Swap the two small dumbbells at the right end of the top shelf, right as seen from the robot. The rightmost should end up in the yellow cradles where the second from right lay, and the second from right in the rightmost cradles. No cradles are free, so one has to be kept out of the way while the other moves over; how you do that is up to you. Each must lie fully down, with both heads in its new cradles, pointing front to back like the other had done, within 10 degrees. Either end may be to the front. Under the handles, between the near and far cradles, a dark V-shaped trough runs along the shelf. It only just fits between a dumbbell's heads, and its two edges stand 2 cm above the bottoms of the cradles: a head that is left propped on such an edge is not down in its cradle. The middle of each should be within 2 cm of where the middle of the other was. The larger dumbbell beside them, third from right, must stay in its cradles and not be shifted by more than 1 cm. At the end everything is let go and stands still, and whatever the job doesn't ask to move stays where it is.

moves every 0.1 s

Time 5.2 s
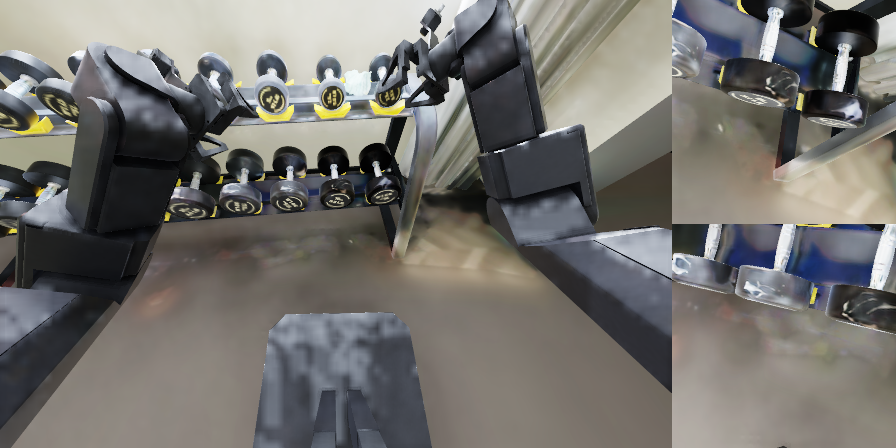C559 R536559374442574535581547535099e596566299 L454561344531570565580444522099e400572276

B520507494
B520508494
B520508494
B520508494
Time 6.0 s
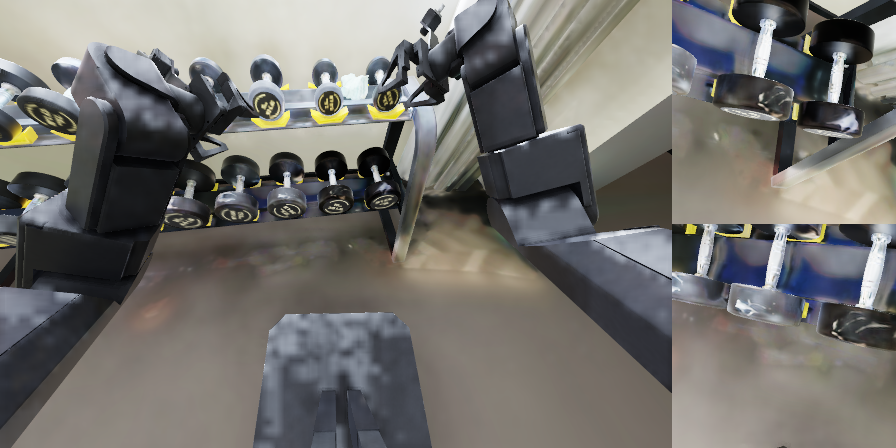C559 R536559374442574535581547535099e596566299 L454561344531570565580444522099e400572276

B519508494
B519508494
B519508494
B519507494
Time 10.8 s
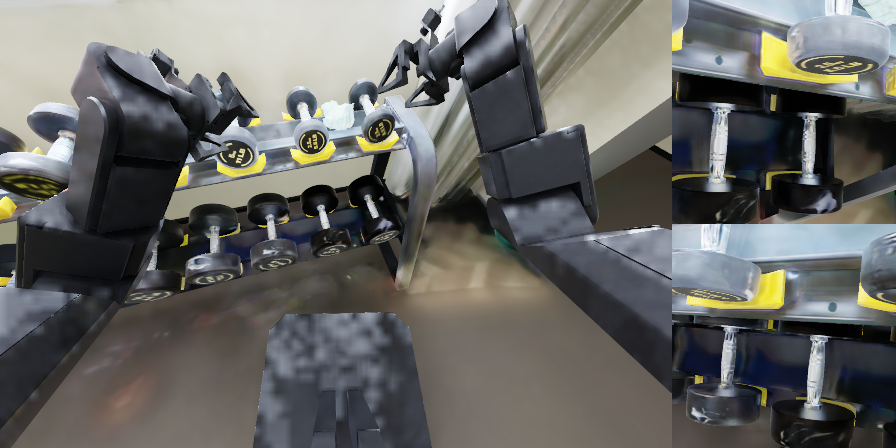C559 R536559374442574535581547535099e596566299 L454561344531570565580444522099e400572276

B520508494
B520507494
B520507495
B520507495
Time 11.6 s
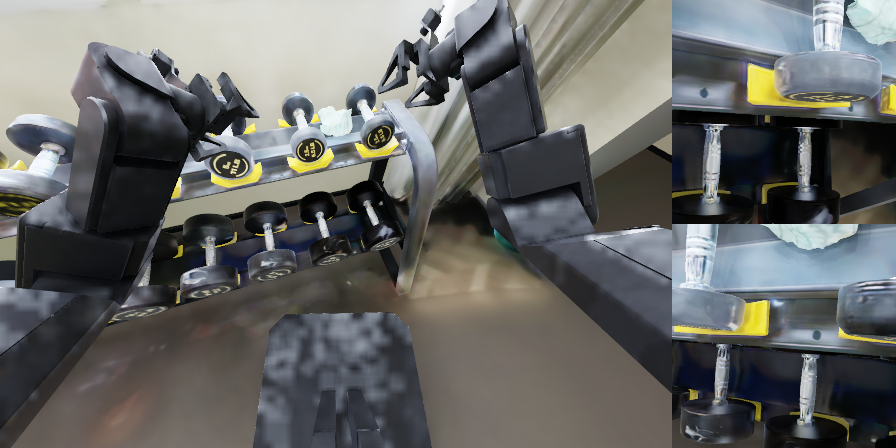C559 R536559374442574535581547535099e596566299 L454561344531570565580444522099e400572276

B519508494
B519507494
B519507494
B520507494
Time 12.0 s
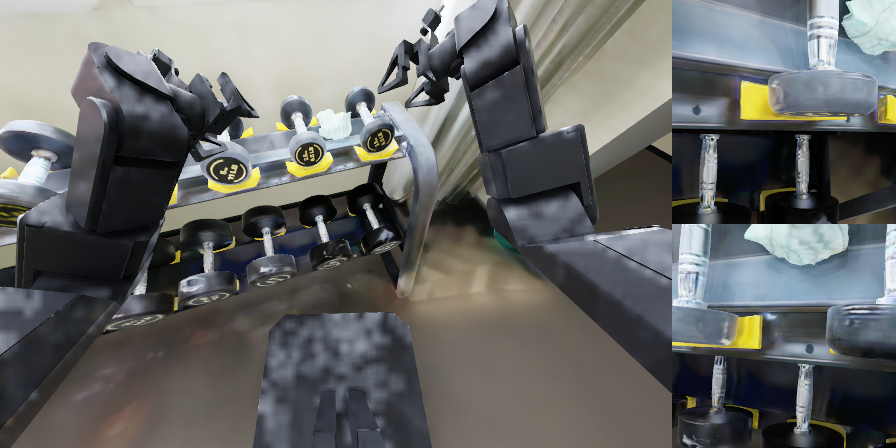C559 R536559374442574535581547535099e596566299 L454561344531570565580444522099e400572276

B520507494
B520508494
B520508494
B519508494
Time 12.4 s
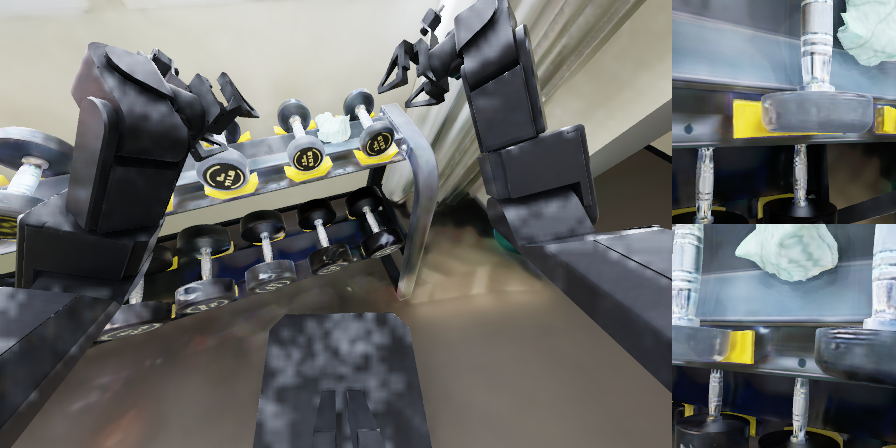C559 R536559374442574535581547535099e596566299 L454561344531570565580444522099e400572276

B519507494
B519507495
B519507495
B519507494
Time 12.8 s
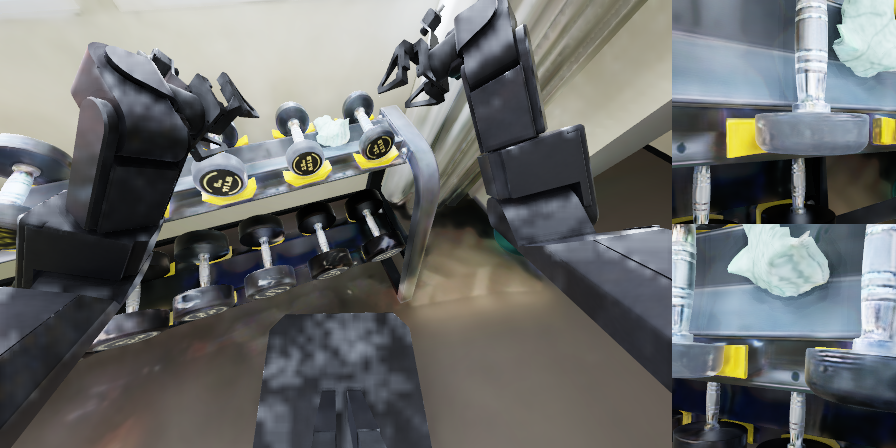C559 R536559374442574535581547535099e596566299 L454561344531570565580444522099e400572276

B519507494
B519507494
B520507494
B520507494
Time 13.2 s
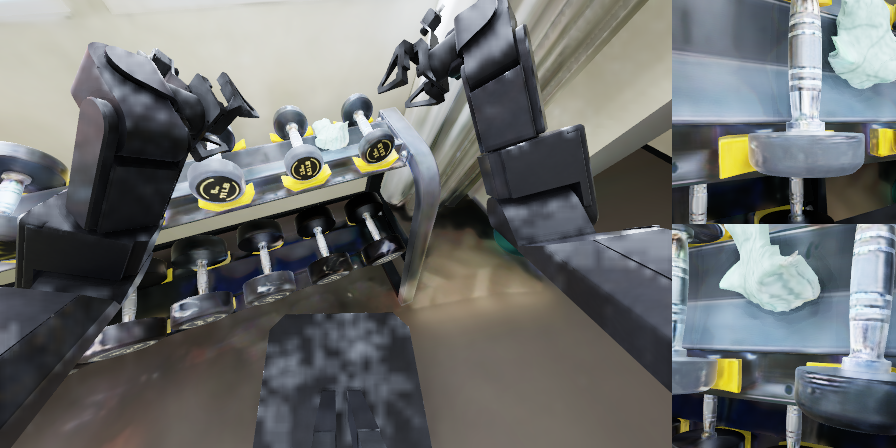C559 R536559374442574535581547535099e596566299 L454561344531570565580444522099e400572276

B520507494
B520507494
B519507494
B519507494
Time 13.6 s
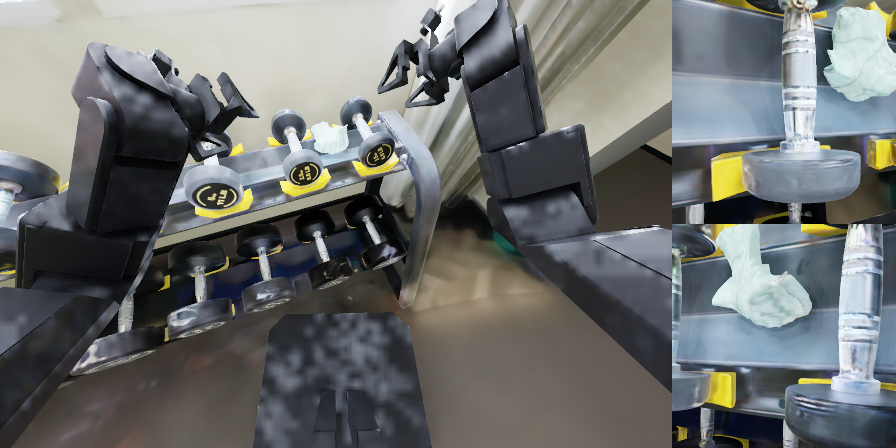C559 R536559374442574535581547535099e596566299 L454561344531570565580444522099e400572276

B519507494
B520506494
B520506494
B515505496
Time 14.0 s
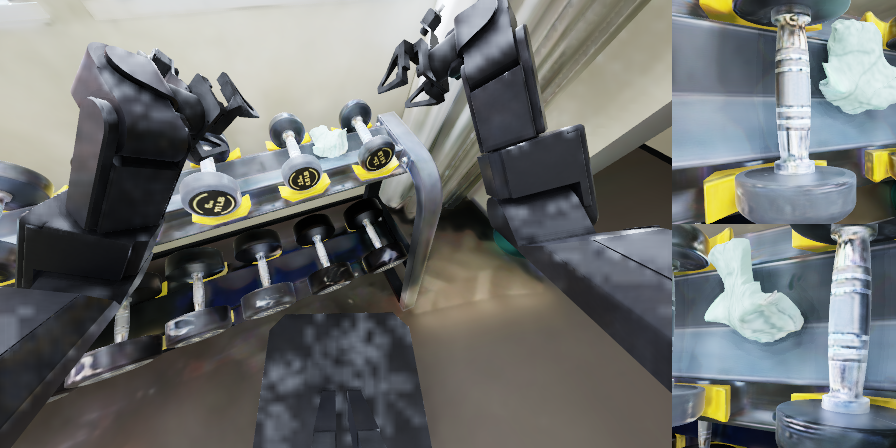C559 R536559374442574535581547535099e596566299 L454561344531570565580444522099e400572275

B510503498
B506502499
hold
hold
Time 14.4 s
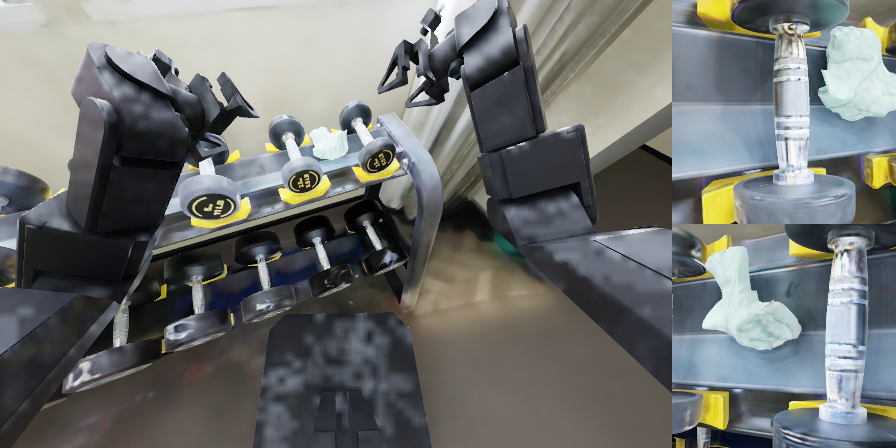C559 R536559374442574535581547535099e596566299 L454561344531570565580444522099e400572276

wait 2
B506501494
B510501489
B514502484
B517502481
B518501480
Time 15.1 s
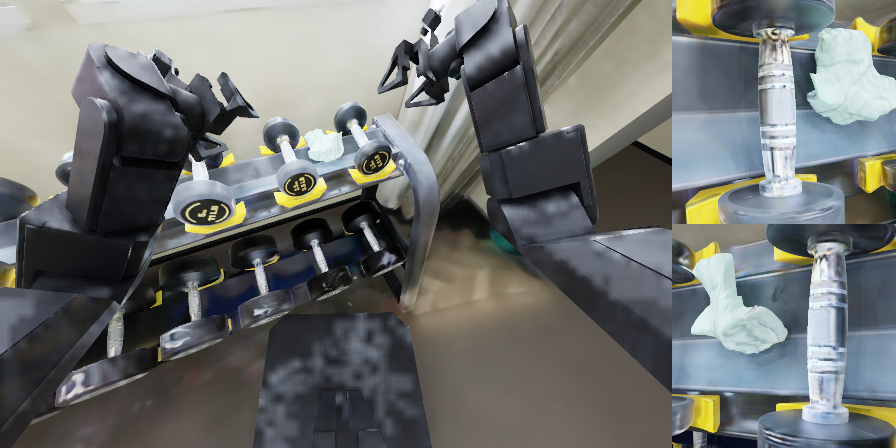C559 R536559374442574535581547535099e596566299 L454561344531570565580444522099e400572275

B514501486
B510500492
B506500497
hold
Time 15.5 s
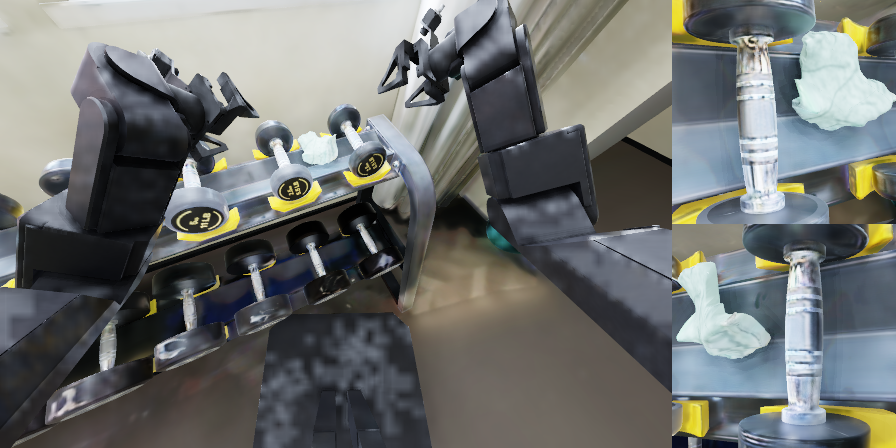C559 R536559374442574535581547535099e596566299 L454561344531570565580444522099e400572276

hold
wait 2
R490516507498498496491 L506516510496499504491
R480533514496497493491 L512532519492497507491
R474545518494497491484 L516542527489496509484
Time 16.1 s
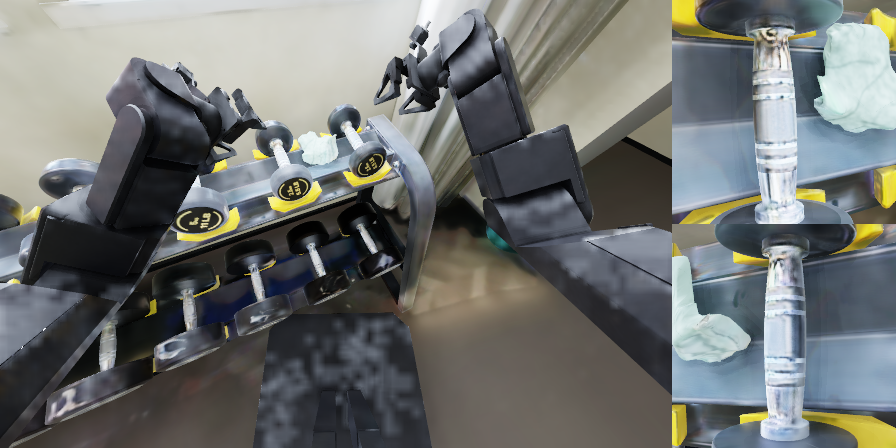C559 R533568377447578533584543535088e594565300 L457569348525576560583451527087e402571279

R469546517494496491490e484483518 L519540528489497509490e516484530
R474540516495497492487e488479518 L515539527490497508488e514484527
R482536515496498491494 L510537525492497509494
R485534512497499495494 L509536520494496505494
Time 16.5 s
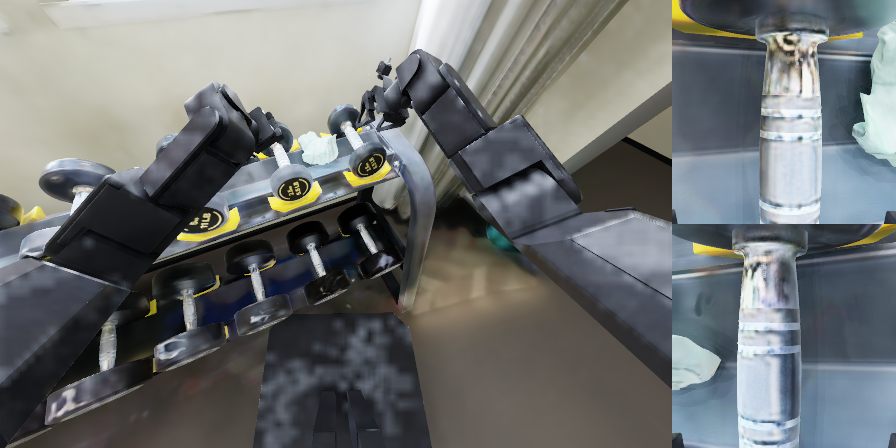C559 R524585383453584526586536536072e588561305 L462584357515584552586463535072e408569287

R481534507498499496500 L513536515495498503500
R484530505 L509533512
R487530502e490500503 L505536509497499500500e512515496
R492518501e496497503 L503524504e506508497
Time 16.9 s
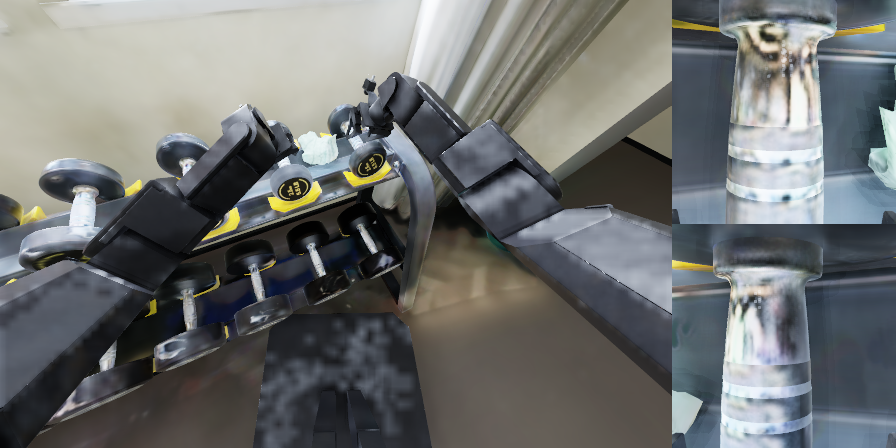C559 R519595385456586527587534536071e583562307 L466595362513586550587465536071e414573288

R497509498 L498508502
L499501502
L499501502
R498499501 L499501502
R498498501
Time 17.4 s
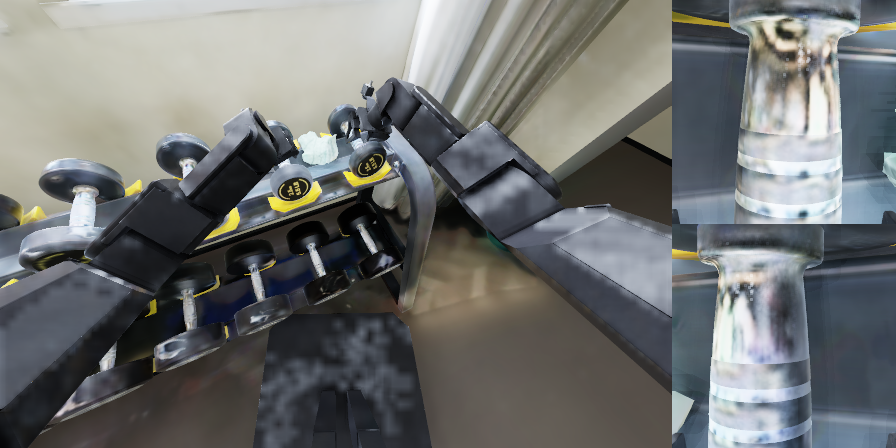C559 R519596385456586526587533536071e583562307 L466597362513586549586466537071e415574288

hold
hold
hold
hold
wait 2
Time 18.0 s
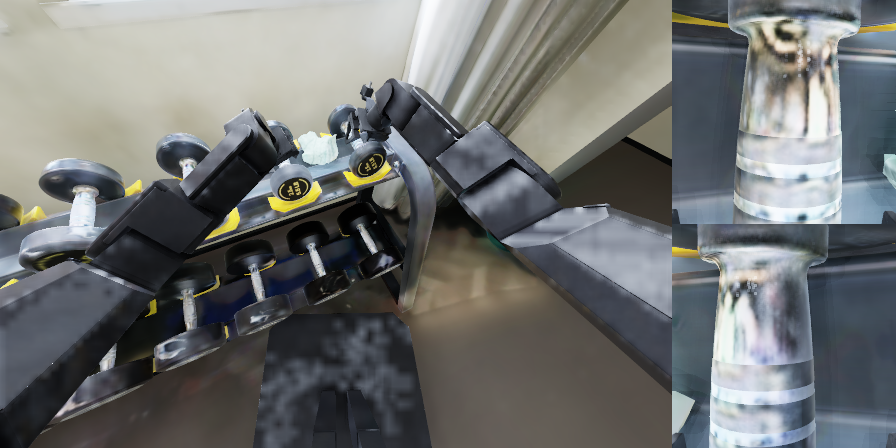C559 R518597385456586526587533536071e582562307 L466597362513586549586466537071e415574288

hold
hold
R500500500500499500460 L500500500500500500460
R500500500500499500460 L500500500500500500460
R501501500500500500460 L500500500500500500460
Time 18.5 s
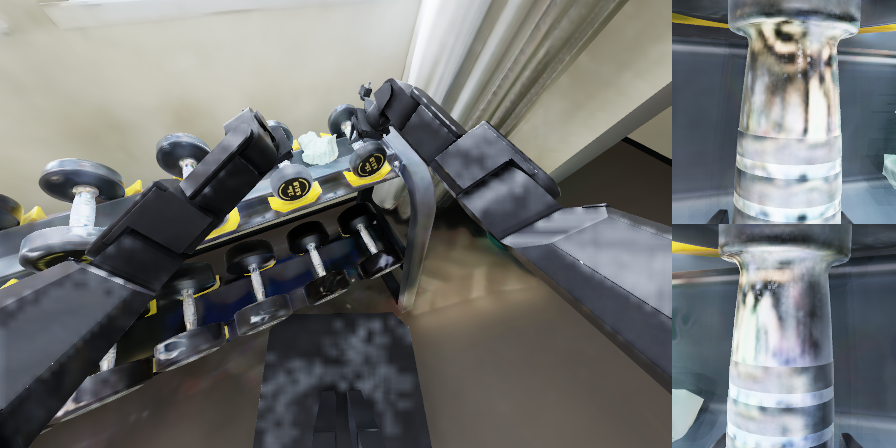C559 R517596384455586525586534537035e582562307 L466597362513586549586466537034e415574288

R504501501500501500464 L500500500500500500464
R503501501500501500469 L499500499500500500469
R504500502500501499469 L500500500500500500469
R504500502500501500469 L500500500500500500469
R502492504501501500490 L500491503501500500490
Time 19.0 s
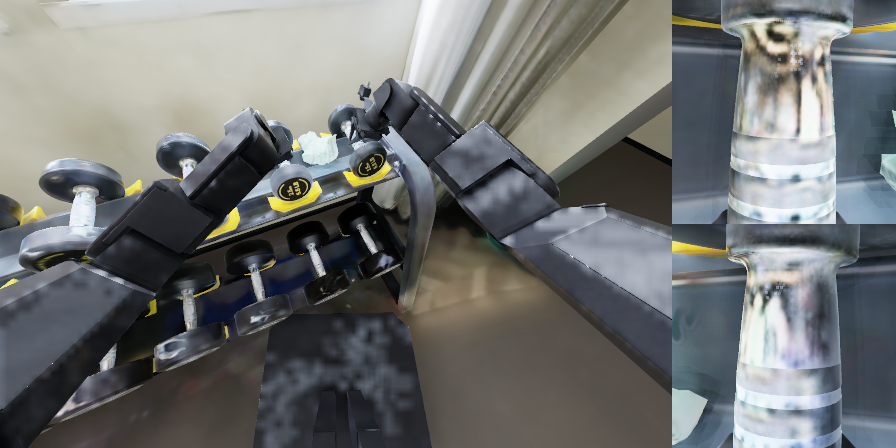C559 R517596384455586525586534537033e582562307 L466597362513586549587466536032e415574288

R499484507502500501490 L501483506503500500490
R499485506 L501483506503500500490
R501486507 L500484506503500500490
R501486506 L499485506503500499490
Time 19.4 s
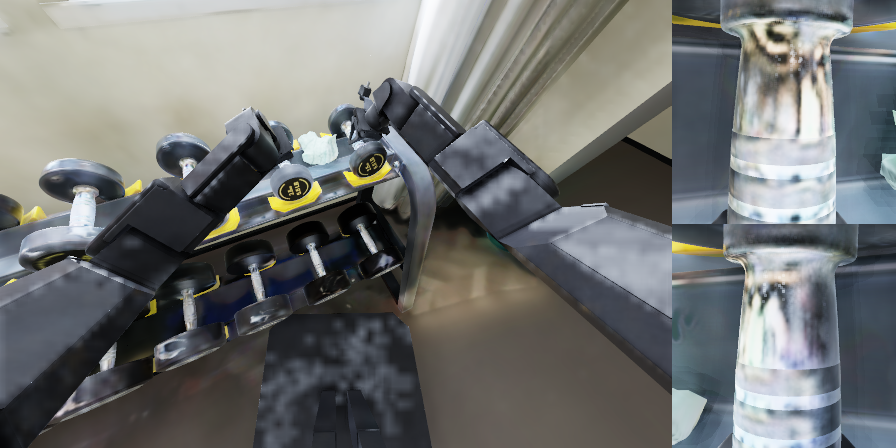C559 R517596384455586524586535537032e582561307 L466597362513586549587467537032e415573288

R501486506 L499485506504500499490
R501486506 L499485506504499499490
R500486506503500500490 L499485505503499499490
R500487506 L500486506503500499490
R500488506503500500490 L499485506504500500490
R501489506 L500486505503500499490
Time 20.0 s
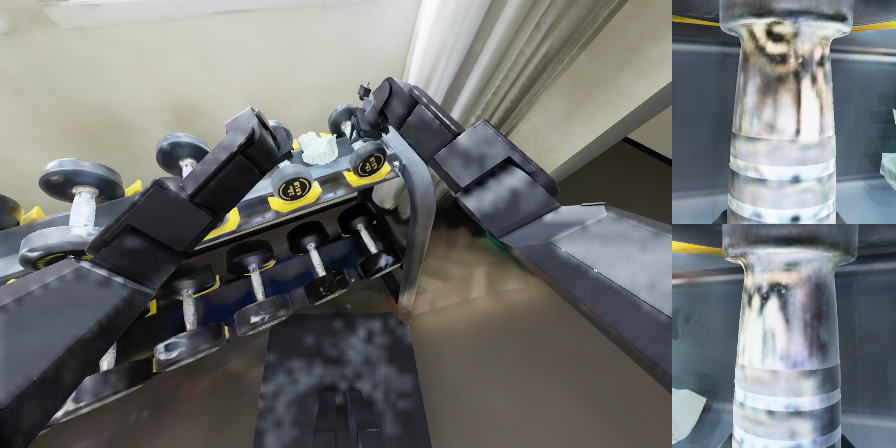C559 R517596384456587523587534536032e581561307 L466597362513587548587467537032e415573288

R501489506 L501486505503500499490
R501489506 L501487505504500500490
R501490506 L500488505504500500490
R501490506 L501488505503501500490
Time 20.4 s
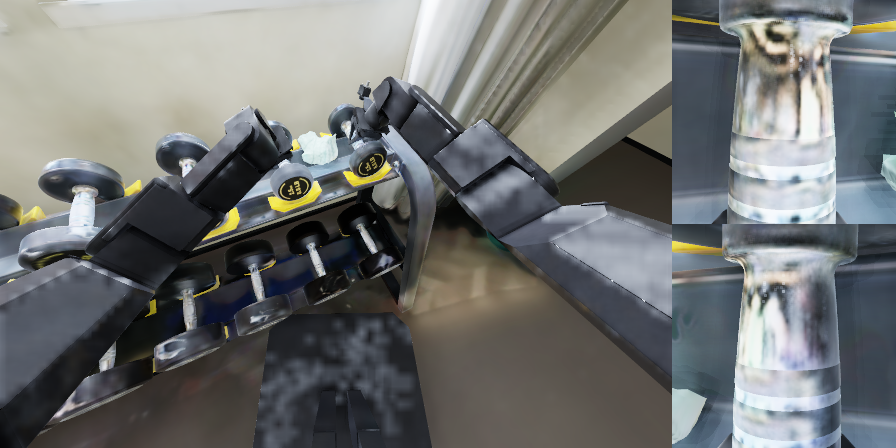C559 R517596384456587523587534536032e581561308 L466596362513587548586466538032e415573289

R501489506 L502488504503501500490
R501489506 L501489504503501500490
R501489506 L501492503
R501489506 L502493503
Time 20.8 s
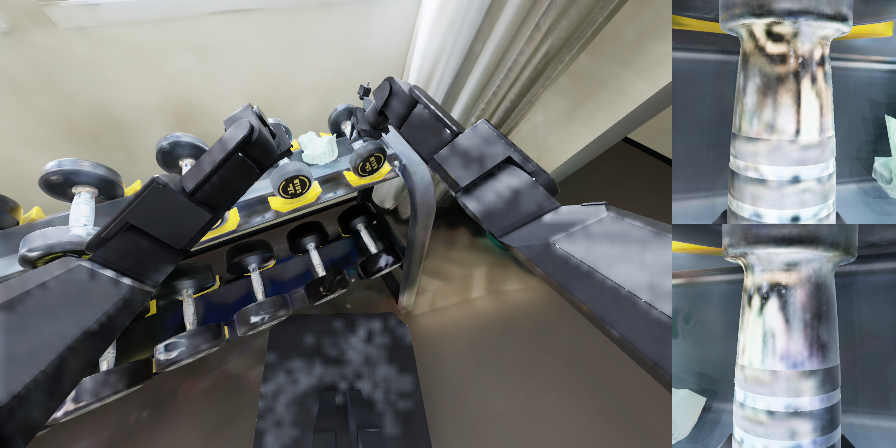C559 R517596384456587523587534536032e581561308 L466595363513586549586466538032e415572289

R501489506 L502493502
R501489506 L501494502
R501490506 L501494501
R501490506 L501496500
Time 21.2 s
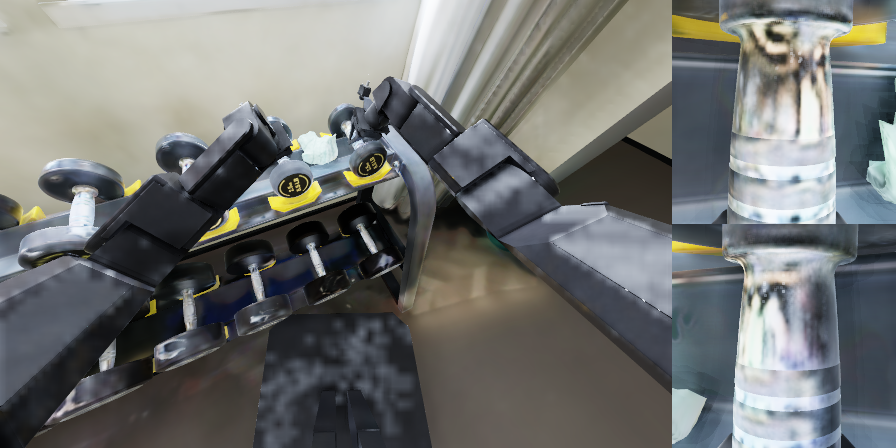C559 R517596384456587523587534536032e581561308 L466594363513586550586466537032e415572289

R501489506 L502497499
R501489506 L502498499
R501489506 L501499500
R501489506
R501489506
R501489506
R501490506
R501489506
R501489506
R501489506
R501490506
R501490506
R500487506503501501490
R499485507503500501490
R500486507503500501490
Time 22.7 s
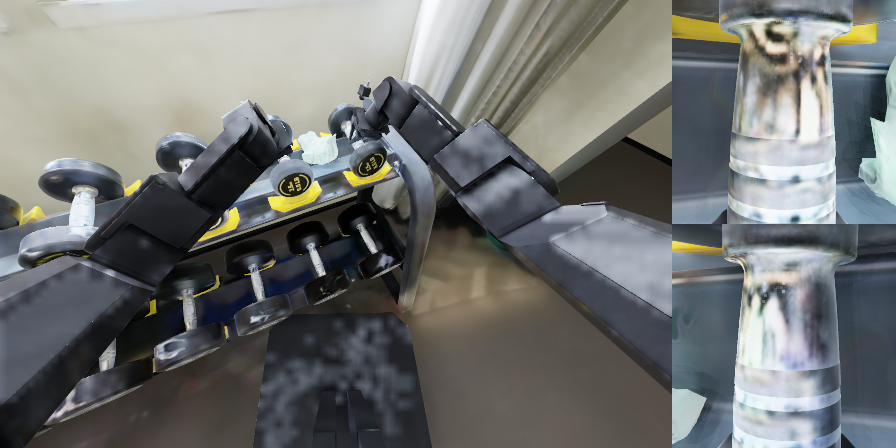C559 R517596384456587523587534536032e581561308 L466593363513585550586465537032e415572289

R500486507503501501490
R500486507504501501490
R500486507504500501490
R499486506503500501490
R500486507503501501490
R500486507504501501490
R500486507504500501490
R499486506503500501490
R500486507503501501490
R500486507504501501490
R500486507504500501490
R499486506503500501490
R500486507503501501490
R500486507504501501490
R500486507504500501490
R499486506503500501490
R500486507503501501490
R500486507504501501490
R500486507504500501490
R499486506503500501490
R500486507503501501490
R500486507504501501490
R501493504503501501490
R503500502502501501490
R504504501501501500490
R505506500
R504506500
R504506500
R504506500
R504506500
R504506500
R504506500
R502497503502501501490
R500489505503501501490
R501489505e504492503
R500489505503500501490e504492503
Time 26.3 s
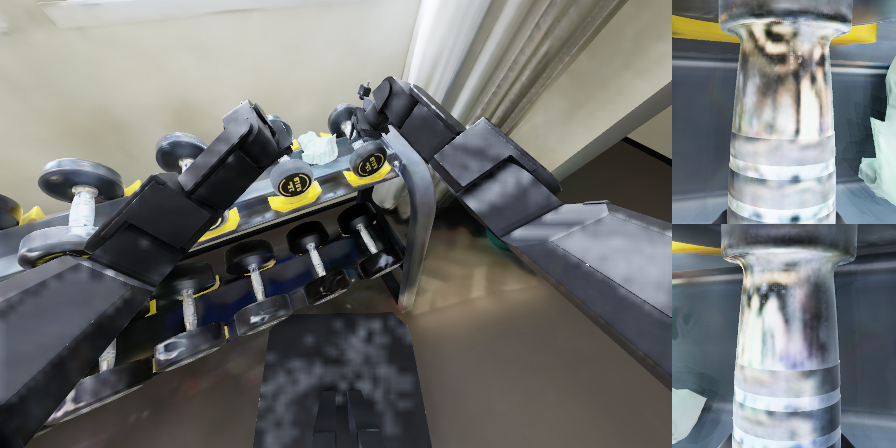C559 R517596384456587523587535536032e582560308 L466594363513585550586465536032e415572289

R501490506503500500490
R500490505
R500490505
R500490505
R500490505
R501489505503500501490
R500490505
R501490505
R501490505
R501490505
R501490505
R501490505
R501490505
R501490505
R501490505
R501490505
R501490506
R501490505
R501490505
R501490505
R501490505
R501490505
R501490505
R501490505
R501490505
R501490505
R501490505
R501490505
R501489506
R501490505
R501490505
R501490505
R501490505
R499490507
R497490509
R497489509503500501490
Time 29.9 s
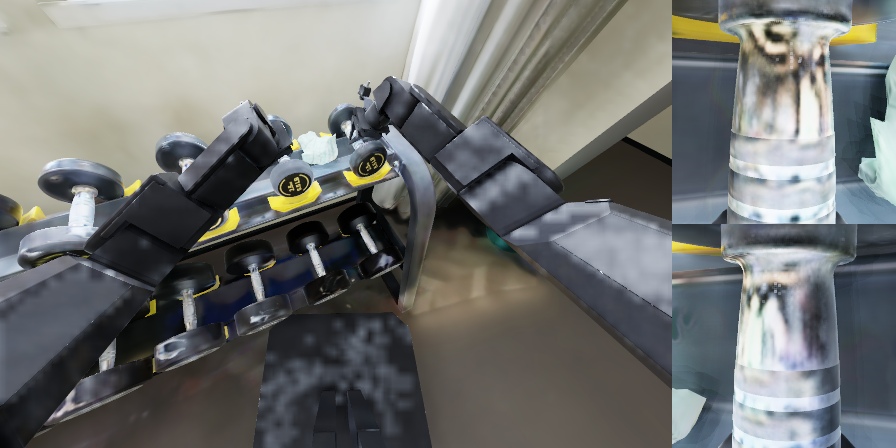C559 R517596384455587523586535537032e582560308 L466594363513585550586465536032e415572289

R498488508503501501490
R498488508503501501490
R497487508504501501490
R497487508504501501490
R497488508504500501490
R497488508504501501490
R498488508503501501490
R497487508504501501490
R497488508504501501490
R497488508504501501490
R497487508504501501490
R498488508504501501490
R497487508504500501490
R497487508504500501490
R498488508504501501490
R498488508504501501490
R498487508504501501490
R498487508504501501490
R498487508504501501490
R497488508504501501490
R499491506503500500490
R500493504502500500490
R500493504
R500493504
R500493505
R500493505
R500493504
R500493504
R500493504
R500492505
R500491505
R499490506
R499489506
R499488507e503488504
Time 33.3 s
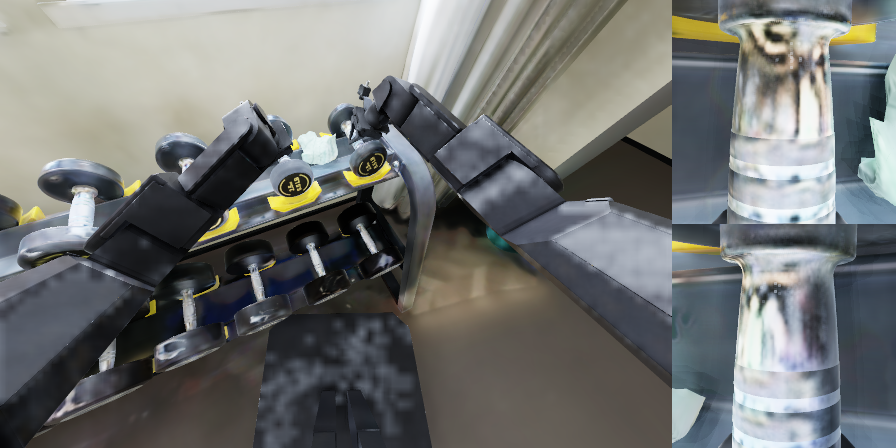C559 R517596384456587522586535537032e582559308 L466594363513585550586465536032e415572289

R499487507503501501490e503488505
R500486508504501500490
R500487508504501501490
R499486508504501501490
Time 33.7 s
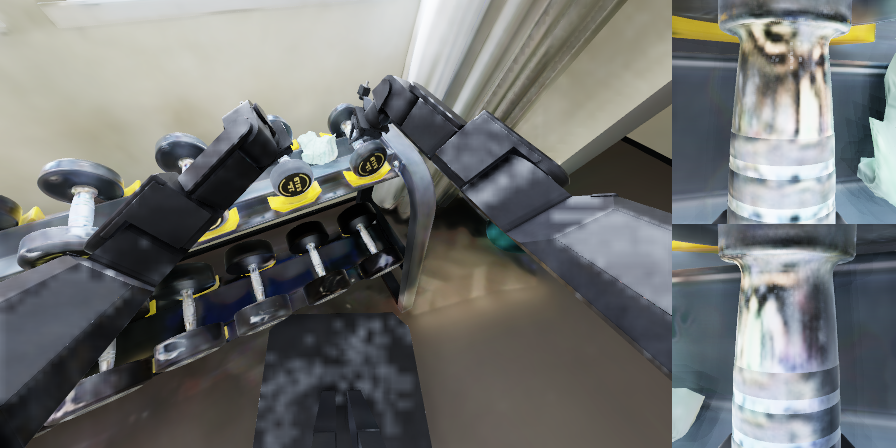C559 R517596384456587521587535536032e582557309 L466594363513585550586465536032e415572289

R499485509504501501490
R499484509504501501490
R500483510504501501490
R500483510505501501490
R500483510505501501490
R500483510505501501490
R500483510504501501490
R500484510504501501490
R500483510505501501490
R499482509505501502490
R500483509505501502490
R499484509504501501490e502490504
R498483509504501501490e501490504
R499483510505501501490
R500483510505501502490
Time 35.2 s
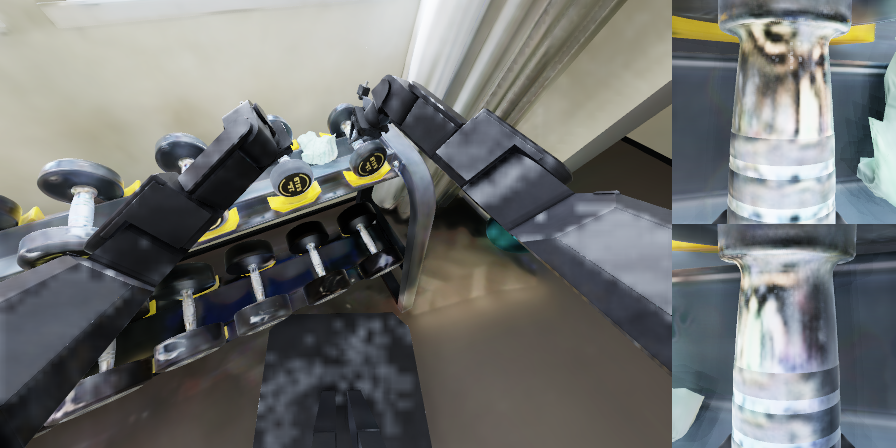C559 R517596384457588521587534536032e582556310 L466594363513585550586465537032e415572289

R500483509504501502490
R499483509504501502490
R499483510505501502490
R499483510505501502490
R500484510504501502490
R499484509504501502490
R500483510505501502490
R501483509505501501490
R503485509504502501490
R501485509504501502490
R501484509504501502490
R502485509504502501490
R502485509504502501490
R501484509504501502490
R501484509504501502490
R501485509504501501490
R502485509504502501490
R501484509504502502490
R501484509504501502490
R501484509504501502490
R501484510504502501490
R502485510504502501490
R501484510504501502490
R500484510504501502490
R501484510505502501490
R500483510505502502490
R500484510505501502490e503489504
R500484510504502502490e503488504
R502485511505502500490
R502484511505502501490
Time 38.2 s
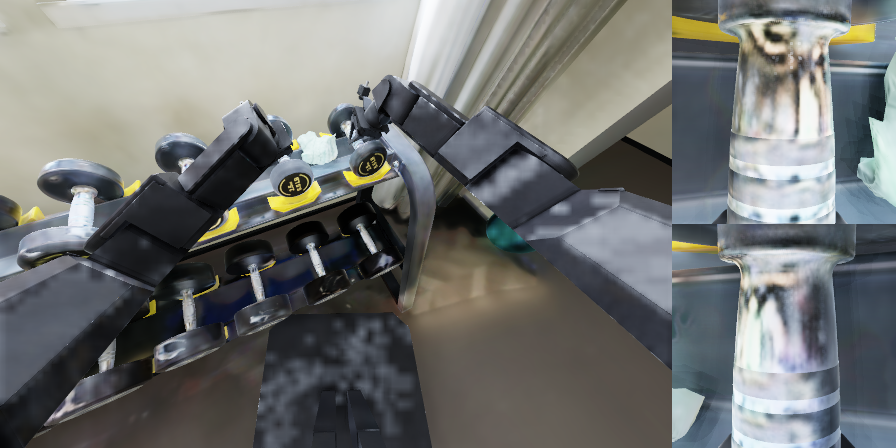C559 R517596384456587521587535536032e583555310 L466594363513585550586465537032e415572289

R501484511505502501490
R500485511505502501490
R500484511505502501490
R501484511505502501490
R501484512505502501490
R501484512505502501490
R501484512505502501490
R501483512505502501490
R500483512506502501490
R500483512506502501490
R501483512506502501490
R501483513506502501490
R501483513506502501490
R501483513506502501490
R500483513506502501490
R500483513506502501490
R500483512506502501490
R500483512505502501490
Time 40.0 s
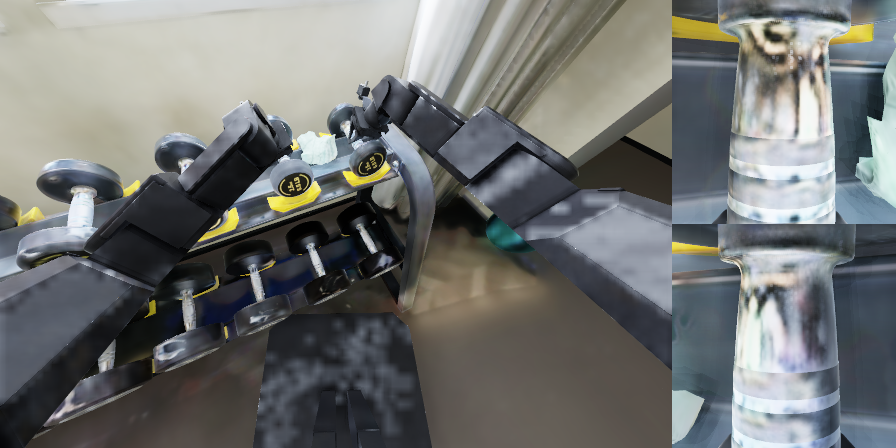C559 R516596384456587522586535536032e583554310 L466594363513585550586465537032e415572289

R501483512505502501490
R502483512505502501490
R502483512505502501490
R502483512505502501490
R502483512505502501490
R502483512505502501490
R502483512505502501490
R502483512505502501490
R502483512505502501490
R502482512505502501490
R502483512505502501490
R502483512505502501490
R500500500500500500490 B500500500
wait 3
R500500501502501501490
R501501501503501501490
R500502500503501501490
R501503501
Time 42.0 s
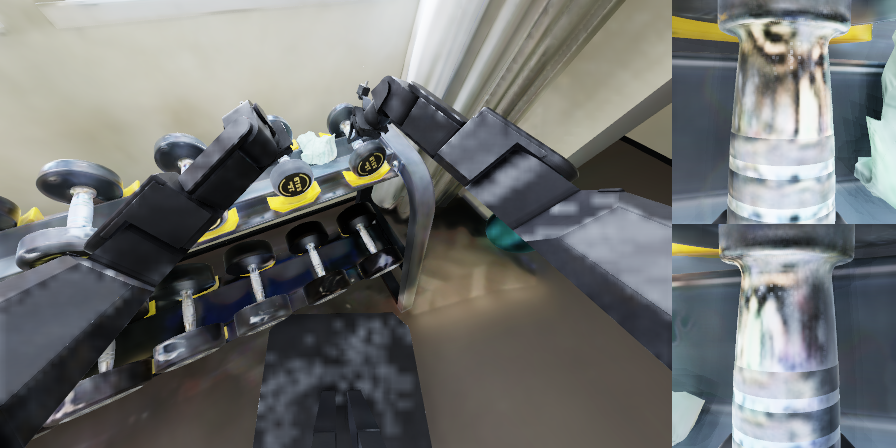C559 R516596385456587523586535536032e583555310 L466594363513585550586465537032e415572289

R501503501502501500527
R501503501501501500527
R501504500501500500525
R500506496499500500506
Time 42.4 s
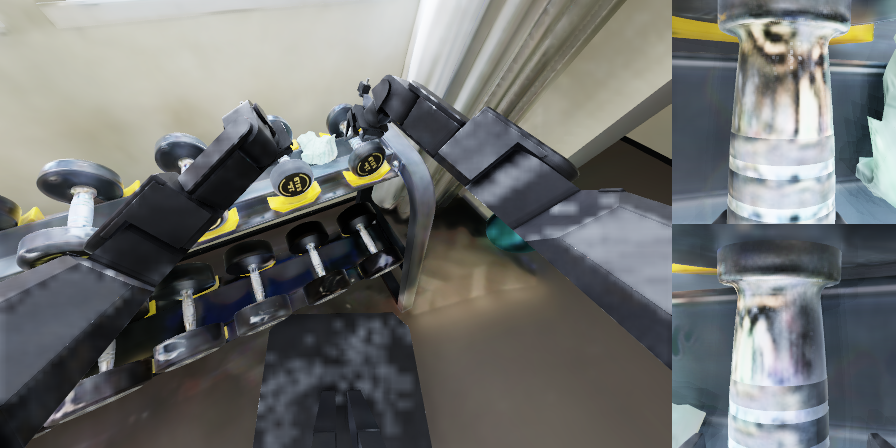C559 R516595386455586526587534537057e583555310 L466594363513585550586465537032e415572289

R501506496
R500505497
R501503498
R501502499
R501502499
R501502499
R501502499
R501502499
R501502499
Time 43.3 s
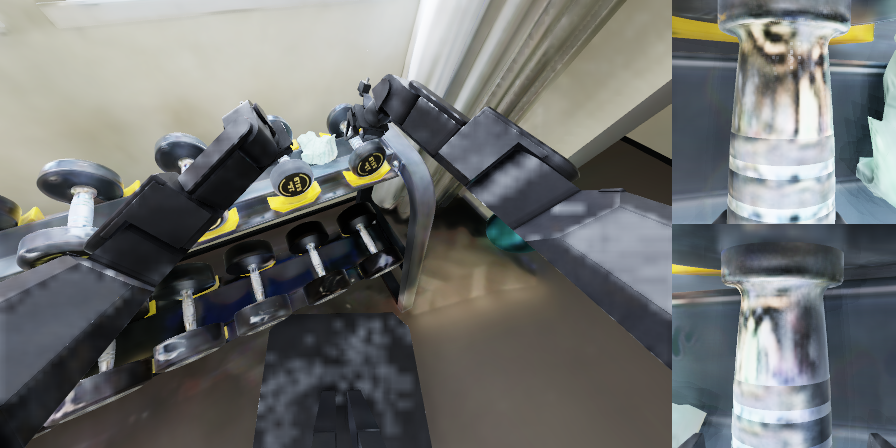C559 R516595386456586526587534536057e583555310 L466594363513585550586465537032e415572289

hold
hold
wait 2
R499500498
R498500496
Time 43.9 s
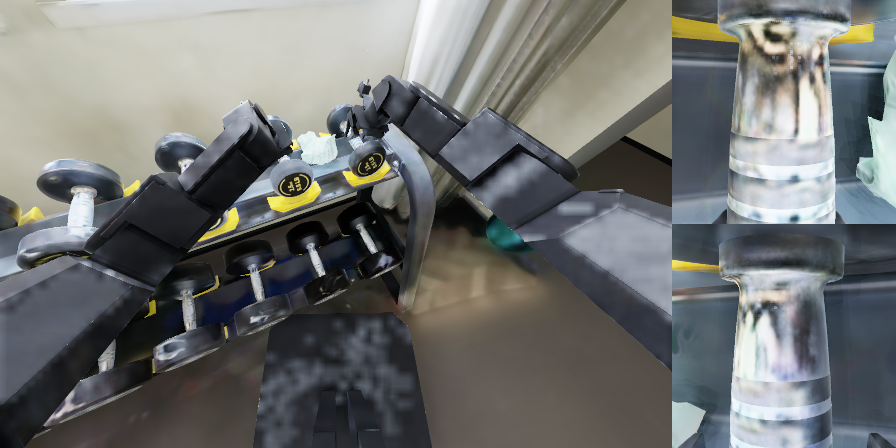C559 R516595385456586526587534536057e583555310 L466594363513585550586465537032e415572289

R498500497
hold
R500499500500500500460
R500499500500500500460
